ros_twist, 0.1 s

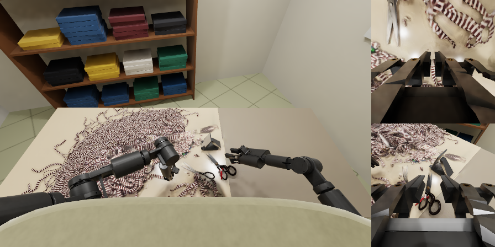R 544 -224 176, 53 49 -69, 67 -74 -1, 31. L 460 97 72, 0 -2 -100, -94 33 -1, 7. Base. Camera 120 0 944, 64 2 -77, 0 -100 -2

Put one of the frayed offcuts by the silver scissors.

right_twist: {linear: {x: 0.000, y: 0.000, z: 0.000}, angular: {x: 0.00, y: 0.00, z: 0.00}}
right_gripper: {position: 0.032}
left_twist: {linear: {x: 0.000, y: 0.000, z: 0.000}, angular: {x: 0.00, y: 0.00, z: 0.00}}
left_gripper: {position: 0.004}
cmd_vel: {linear: {x: 0.000, y: 0.000}, angular: {z: -0.10}}
